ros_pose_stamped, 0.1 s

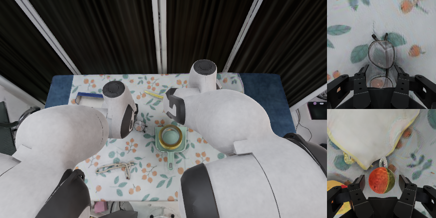R 569 -148 34, -1 0 -100, -84 -54 1, 62. L 495 131 17, -1 1 -100, 96 -29 -1, 44. Camera 215 -59 876, 38 5 -92, 5 -100 -4
right_pose: {position: {x: 0.5694, y: -0.1482, z: 0.0340}, orientation: {x: 0.877, y: -0.480, z: -0.003, w: 0.004}}
right_gripper: {position: 0.0621}
left_pose: {position: {x: 0.4953, y: 0.1311, z: 0.0170}, orientation: {x: -0.805, y: -0.594, z: 0.000, w: 0.005}}
left_gripper: {position: 0.0438}

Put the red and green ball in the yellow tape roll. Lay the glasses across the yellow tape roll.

right_pose: {position: {x: 0.5695, y: -0.1482, z: 0.0341}, orientation: {x: 0.877, y: -0.480, z: -0.003, w: 0.004}}
right_gripper: {position: 0.0212}
left_pose: {position: {x: 0.4944, y: 0.1312, z: 0.0181}, orientation: {x: -0.805, y: -0.594, z: 0.000, w: 0.005}}
left_gripper: {position: 0.0348}
